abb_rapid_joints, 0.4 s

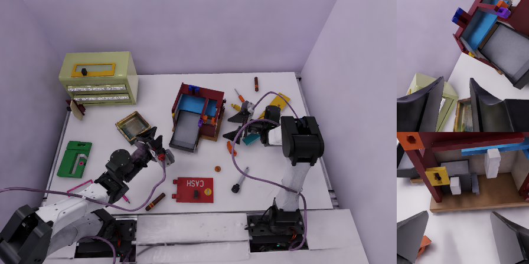R joints -3 119 48 44 -72 -21, 400 -165 53, 32 94 -14, 94 -33 -8, 87. L joints -38 58 17 39 1 55, 290 113 202, 78 -63 -3, -39 -43 -81, 36. Camera -156 -6 958, 51 -3 -86, -4 -100 1
T_ROB_R: MoveAbsJ [-2.6,118.6,47.9,43.7,-71.9,-21.3], vmax, fine, tool0;
T_ROB_R: g_MoveTo 86.7;
T_ROB_L: MoveAbsJ [-38.4,58.0,16.7,39.4,0.6,54.6], vmax, fine, tool0;
T_ROB_L: g_MoveTo 36.2;

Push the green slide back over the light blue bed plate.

T_ROB_R: MoveAbsJ [-5.3,112.0,46.4,35.1,-68.6,-5.1], vmax, fine, tool0;
T_ROB_R: g_MoveTo 86.5;
T_ROB_L: MoveAbsJ [-38.0,54.7,15.9,31.9,-16.4,38.3], vmax, fine, tool0;
T_ROB_L: g_MoveTo 35.5;
